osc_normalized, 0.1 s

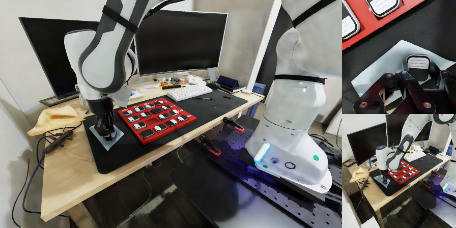R 456 360 26, 0 -1 -100, -80 60 0, 41. Camera -3 475 368, 61 -60 -52, -70 -72 1

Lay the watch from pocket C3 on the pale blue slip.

[-0.001, 0.000, -0.005, 0.000, 0.000, 0.000, 0.37]
